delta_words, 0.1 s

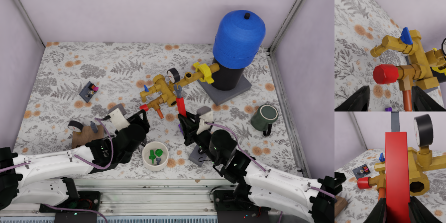R 85 737 400, -57 10 82, 82 19 54, 18. L -70 767 417, 18 35 92, 70 -70 13, 41. Camera 956, 3 87 49, 100 -4 0

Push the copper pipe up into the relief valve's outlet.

R right 0 tipaway 0 close 18 L right 37 up 22 near 12 tipaway 5 cw 17 tipleft 2 open 1
